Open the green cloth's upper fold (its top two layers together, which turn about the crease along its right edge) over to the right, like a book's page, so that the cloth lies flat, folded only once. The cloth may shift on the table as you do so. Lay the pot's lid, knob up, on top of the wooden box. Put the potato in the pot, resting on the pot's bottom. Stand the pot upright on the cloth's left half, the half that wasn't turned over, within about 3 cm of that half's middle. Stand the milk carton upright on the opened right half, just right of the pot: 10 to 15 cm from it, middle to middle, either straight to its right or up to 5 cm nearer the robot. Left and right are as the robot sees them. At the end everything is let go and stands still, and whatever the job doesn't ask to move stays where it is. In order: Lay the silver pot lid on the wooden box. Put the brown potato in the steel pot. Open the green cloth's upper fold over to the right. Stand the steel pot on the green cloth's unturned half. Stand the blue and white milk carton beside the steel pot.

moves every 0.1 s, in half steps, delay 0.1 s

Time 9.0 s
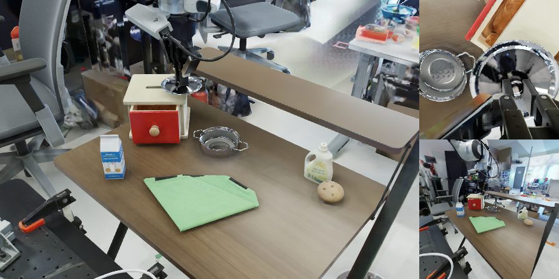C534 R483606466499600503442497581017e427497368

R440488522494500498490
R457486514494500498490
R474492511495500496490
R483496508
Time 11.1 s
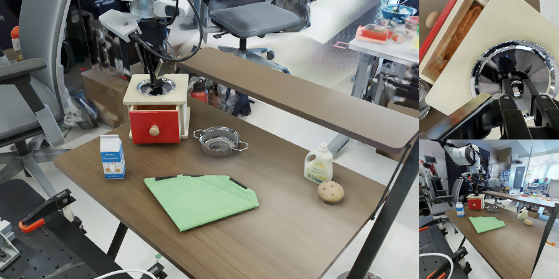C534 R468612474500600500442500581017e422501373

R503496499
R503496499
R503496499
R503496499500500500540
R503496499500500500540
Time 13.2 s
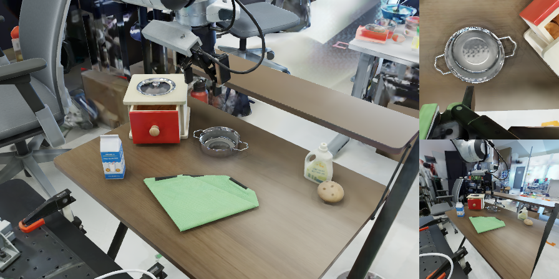C534 R499608454506600508427499569088e431492362

R536488437509482499500
R538488438511480500500
R544490434511480500500
R533488444511484500500
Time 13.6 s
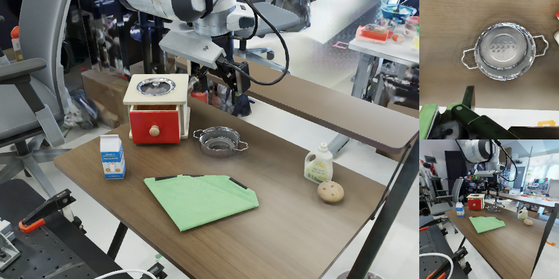C534 R508609446508599510422499563088e435491358

R536488441511484500500
R538488442512482498500
R544488438512480498500
R532488446509484499500
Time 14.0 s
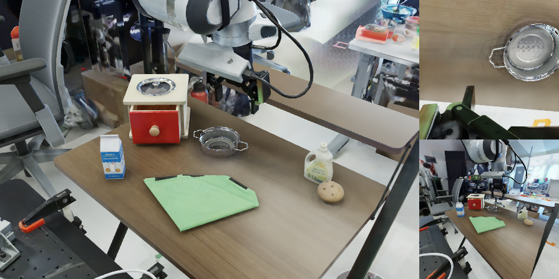C534 R518610438508599514418499557088e440490354

R534488445509484499500
R539488445512482498500
R547490440512480497500
R536490450512484498500
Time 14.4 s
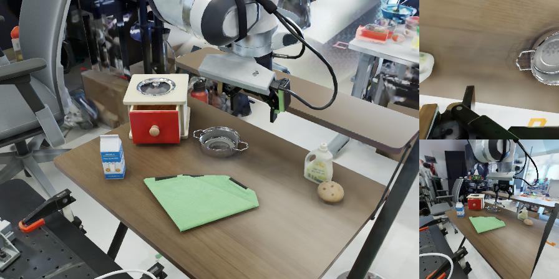C534 R526611430508598517414499551088e444490350

R542494448510484498500
R544496449512482498500
R553498447512480497500
R544500458511484496500
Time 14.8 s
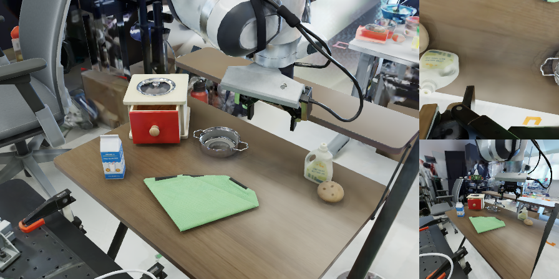C534 R534611422508598520410498544088e448491345

R549504456511482496500
R554506460513478495500
R564506458516476494500
R553504468513480495500
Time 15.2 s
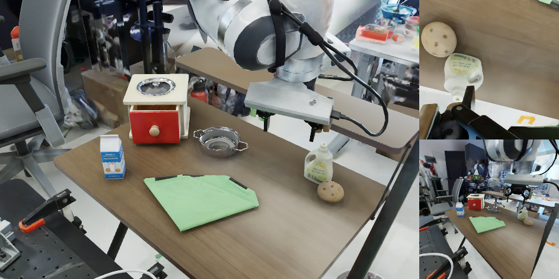C534 R542613414508597524407499537088e452492340

R556512465513480495500
R557518468513478495500
R556520470514476493500
R557536468512482497500
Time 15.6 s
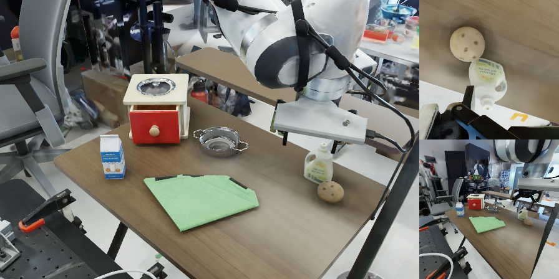C534 R551615406508596528404500528088e458496335

R556546472510488498500
R549550477507494499500
R534538491507496499500
R523534501507496499500
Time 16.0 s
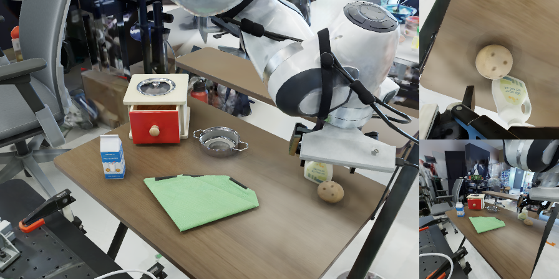C534 R558623399508595530403500524088e463502331

R515530506507496499500
R511526509507496499500
R509524508507496499500
R512518507506496496500
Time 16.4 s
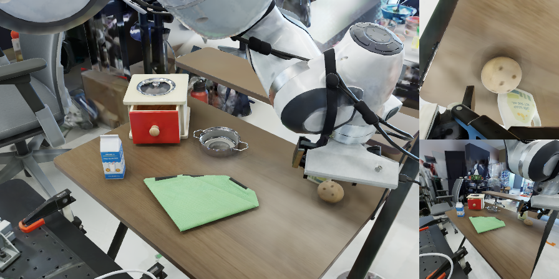C534 R560629399506595531403499523088e466507332

R510514507506496496500
R510512507506498496500
R508510506506498496500
R508510506506498496500
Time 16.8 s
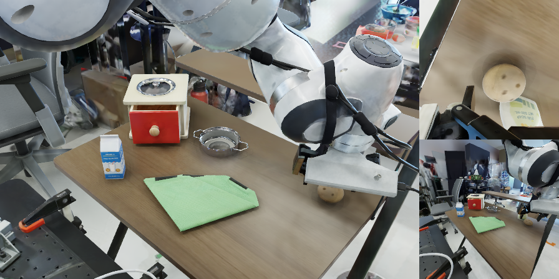C534 R560632399507595531403499523088e467510332

R508506506505498498500
R508500506505496498500
R508496506505496498500
R507492505505496498500
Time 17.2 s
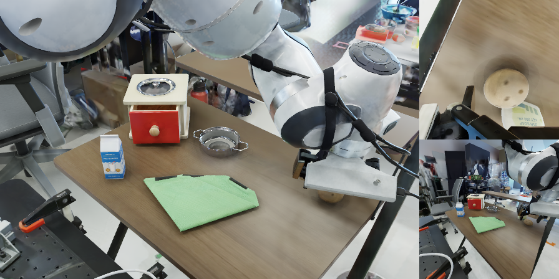C534 R561635399507595531403499523088e467512332

R505492504505498498500
R502492505505498498500
R503492503
R501494503
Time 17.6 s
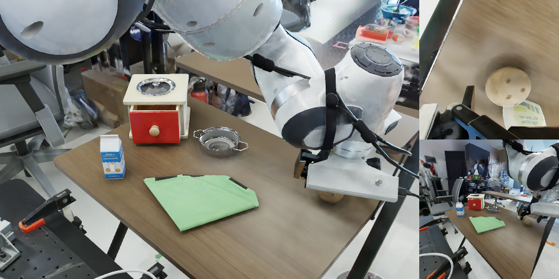C534 R561634399507594532403500522088e468512332

R500496500
hold
hold
hold
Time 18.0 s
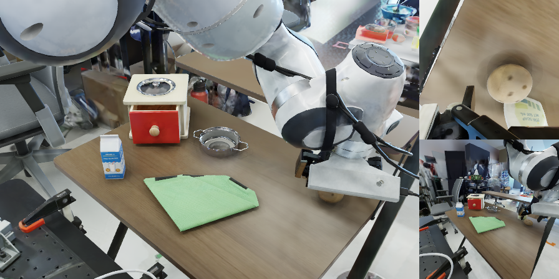C534 R562634399507594533402500522088e468512332

R496498498
R496500498
R496500498
R496500498
R496500498
R496498498
hold
R498496499
R498496499
R501504503500500500483
R504512506500500500483
R505516509500502500486
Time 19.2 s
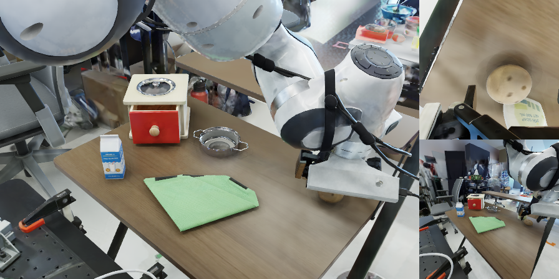C534 R562634399508594533402500522080e468512332

R506522511
R507526514
R511530515
R514532517
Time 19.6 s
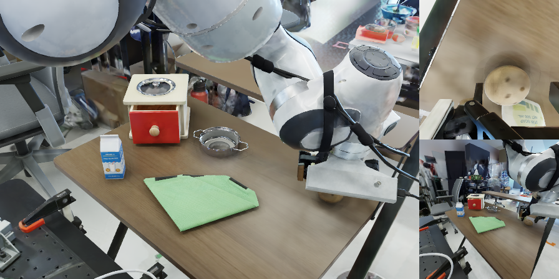C534 R561635400507594533402500522071e468512332

R518528514
R520522513
R521518511
R519514510
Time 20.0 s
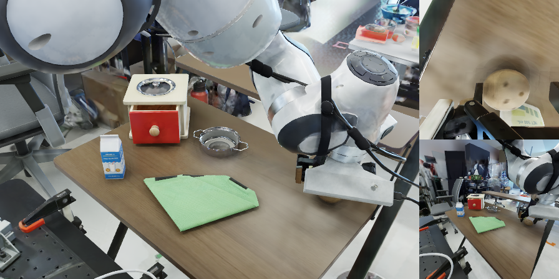C534 R561637401507594533402499522071e468514333

R518514510
R518514510
R516512509
R513508506
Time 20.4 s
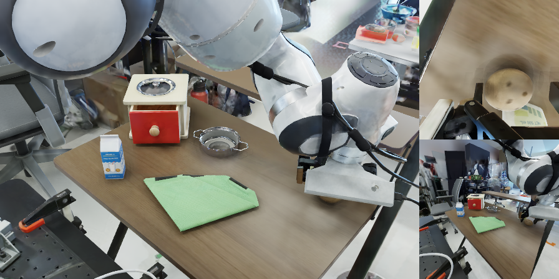C534 R562638401507594534402500522071e468515333

R510504502
R505500498
R502498496
R498496495
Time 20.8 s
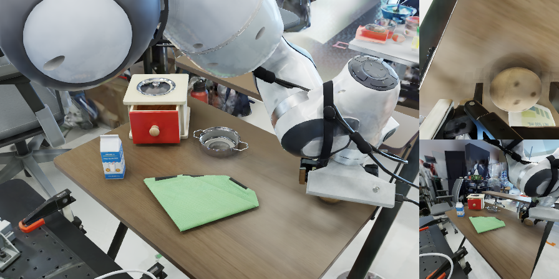C534 R563639402508594534403500523071e469518334

R495498496
R495498496
R494498498
R494498498
R494498498
R494498498
R494498498
R497496497
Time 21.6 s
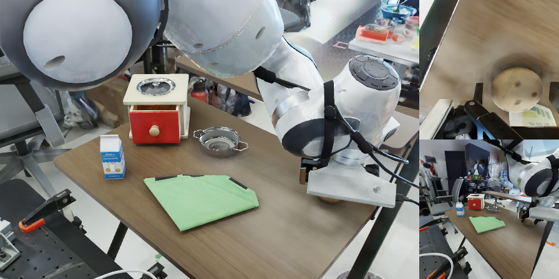C534 R563639402508594534403500523071e469518334

R497496497
R497496497499502502460
R496496498500502500460
R498496499500500500460
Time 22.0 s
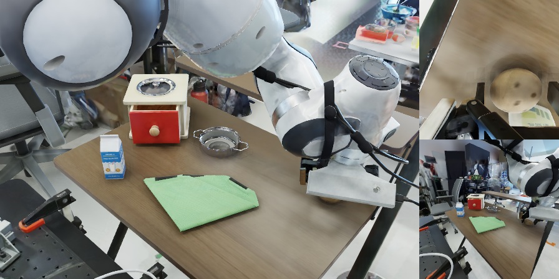C534 R563639402508594533403500523063e469518334

R498496499500500500460
R496498498500500500460
R496500498500500500460
R472466479500500500460
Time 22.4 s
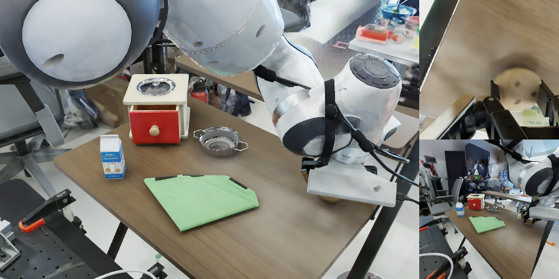C534 R563639402508594533403500523042e469517334

R449432461500500500460
R418410474
R395398492
R386418523
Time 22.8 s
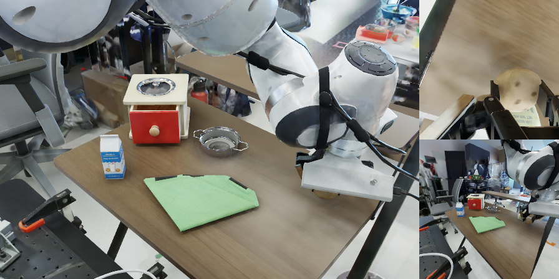C534 R558632399507594532403500523042e466508332

R389442546
R400462555
R434480543
R445486548
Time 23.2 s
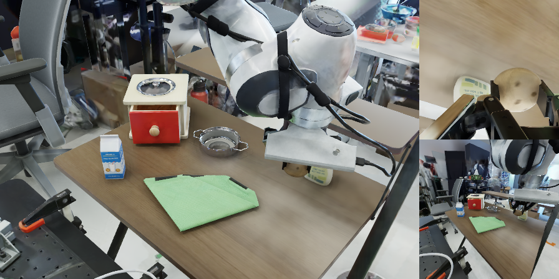C534 R542623404506595532402499522042e458495332

R449488554503504497490
R446488566506504496490
R459488556506504496490
R459488561504502495490
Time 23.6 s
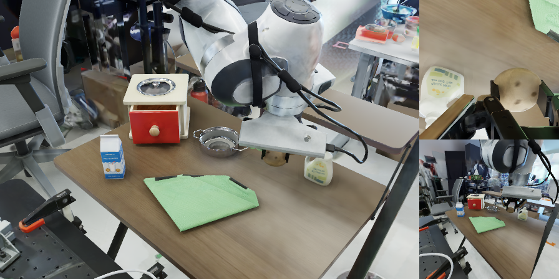C534 R533622412506595531402499522042e454492336

R458488563504504495490
R454488572504504495490
R467492558504502495490
R465494561504502495490
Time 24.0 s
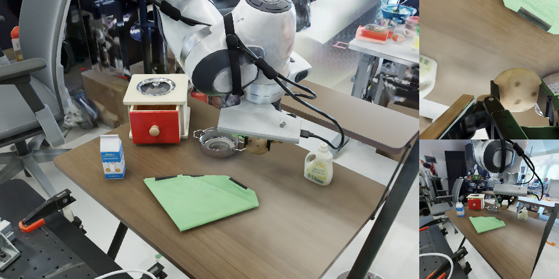C534 R525621420506595532403498522042e451490339

R466496564504502495490
R460496572504504495490
R470496559504502495490
R469500563
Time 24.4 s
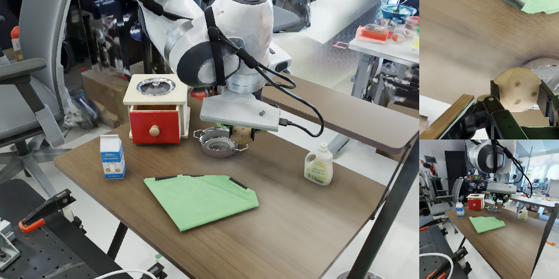C534 R518620429506595532403498522042e448490344

R469504567
R465508576502502494490
R466530579502502494490
R475548574502502494490
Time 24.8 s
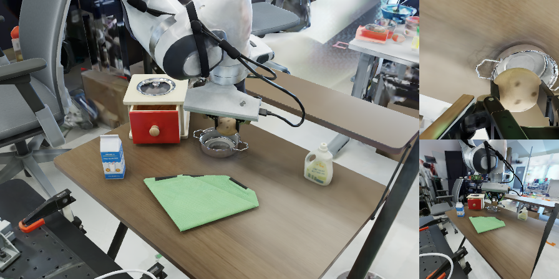C534 R510620437506595532403498523042e445490348

R488562564504502495490
R505558550504502495490
R518558538504502495490
R525552533505502493490
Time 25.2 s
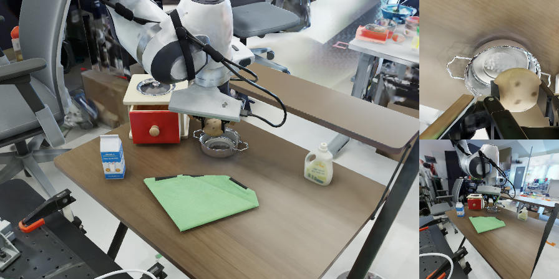C534 R504626443505595531403498523042e443493353

R526548531505500493490
R522546529505500493490
R520540530506500496490
R520536530506500496490
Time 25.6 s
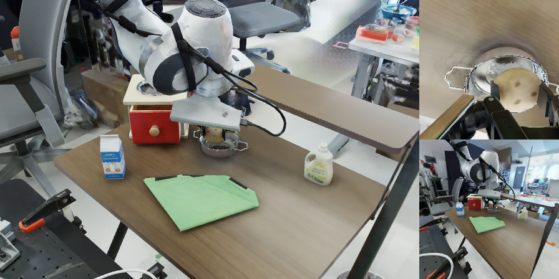C534 R505631443506595531403498523042e445497355

R520534530506500496490
R518534529507500494490
R518534529507500494490
R516528529507500494490
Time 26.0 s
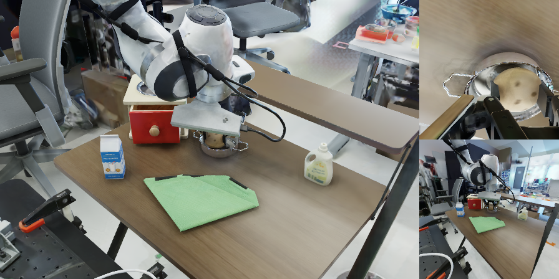C534 R505634443506595531403498524042e446499356

R516522529506498496490
R516516529506498496490
R514514528506498496490
R514514528506498496490
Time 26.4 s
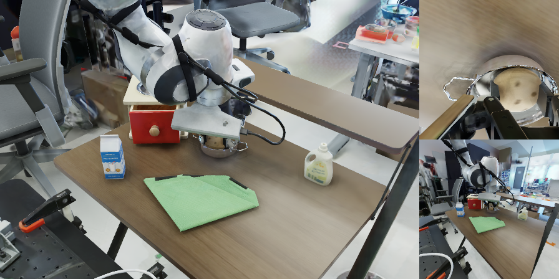C534 R505636444506595531403499524042e447501357

R512514527506498496490
R511514524504498495490
R508512517
R506506511
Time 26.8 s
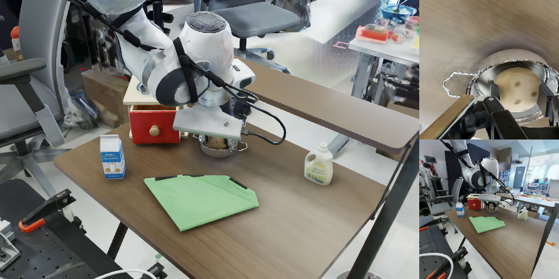C534 R506637446508594532403500524042e447503357

R505500504
R502496501
R499496497
R497496497
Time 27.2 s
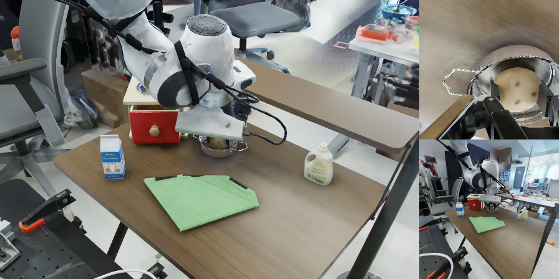C534 R507638448508594533403500523042e448505358

R497498497
R497498497
R497498497
R497498497
R497498497
R497498497
R497496497499500502514
R497496497499500502513
R497468497499500502513
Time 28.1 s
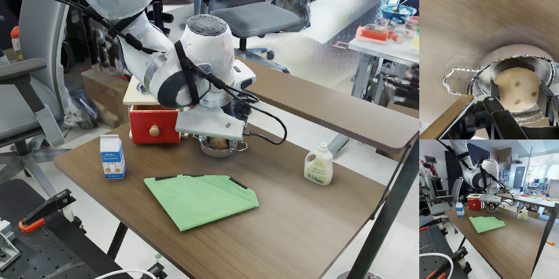C534 R507638448508594533403500523045e447504358

R497442497499500502508
R472424469499502502500
R443416439497506503500
R435436429491520507500
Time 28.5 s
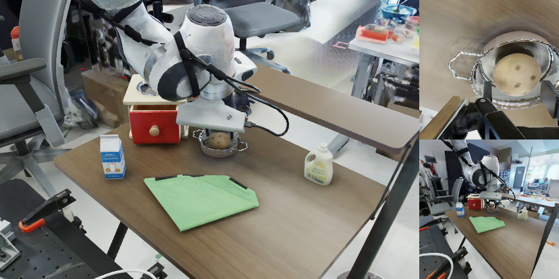C534 R507632448509594534403501523055e446501357

R440456431488536508500
R450472439483548508500
R453484447482554507500
R454488450482556507500
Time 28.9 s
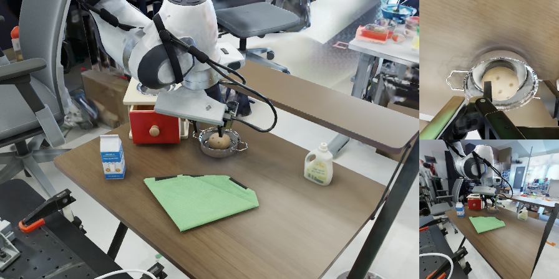C534 R501626440512596527407501537055e438491356

R454488450483556508500
R455486444483556510500
R452486438483556510500
R451486436481558509500
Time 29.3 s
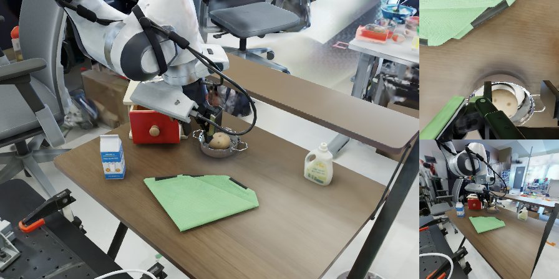C534 R494626434514598515419503559055e427487360

R448486434482558507500
R447488436482556507500
R449490437482556507500
R453492441482554507500
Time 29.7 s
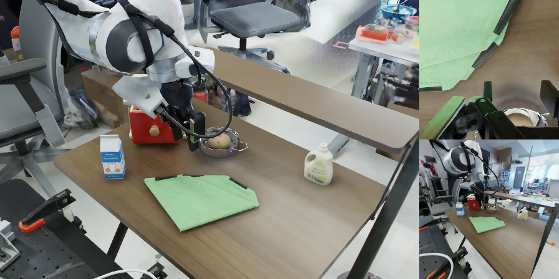C534 R487625426513599503438506578055e418484362

R458492445482554507500
R462492451480554507500
R465494455481556505500
R463496454482552506500
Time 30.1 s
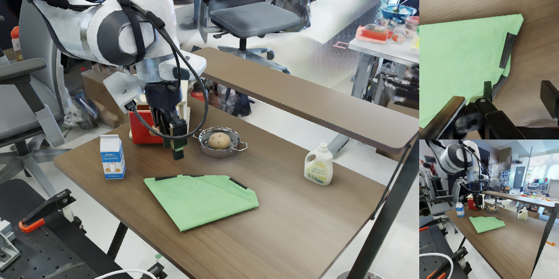C534 R481625418509599491460512591055e413483362

R461502453483548504500
R472502464488534503500
R476512470493522501500
R480518476496512500500
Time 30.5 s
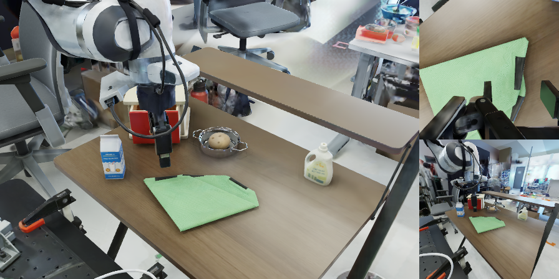C534 R477626413504598483479518596055e410483363

R482522477497508501500
R484524482498506499500
R487522490
R489522495503506499500
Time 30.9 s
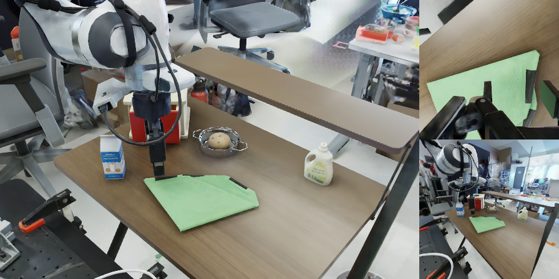C534 R474629409503598480480520596055e410483363

R490522498503506499500
R492524499503506499500
R492526499
R493522501
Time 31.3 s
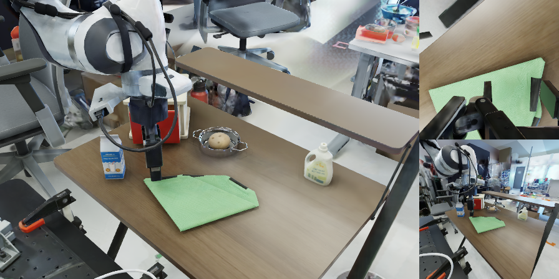C534 R473630407503598480481520596055e409483363

R496518505
R499512506
R501510509
R501510509
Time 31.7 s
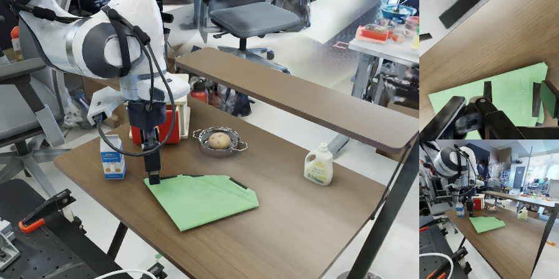C534 R472632406503598480481520596055e409483364

R501510509
R499508506
R500508504
R501504503
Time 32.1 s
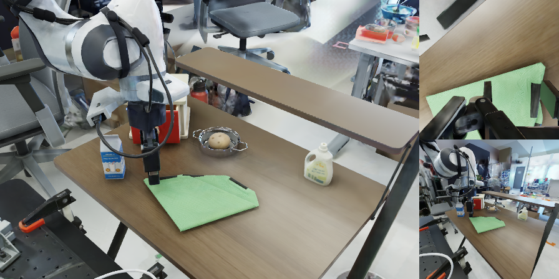C534 R472632407503598481483519597055e409484364

hold
hold
R503498503
R503498503
hold
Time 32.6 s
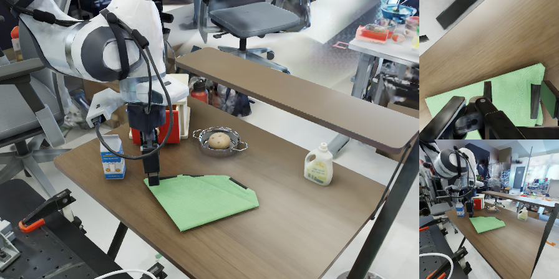C534 R472633407503598481483519597055e409484364

hold
hold
hold
hold
R499512502500500500514
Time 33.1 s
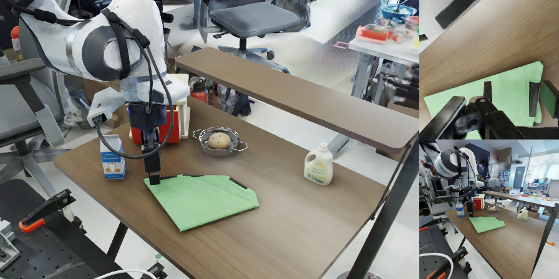C534 R472633408503598482483519597055e410484364

R500522504500500500514
R503528508500500500512
R506526507
R507524503
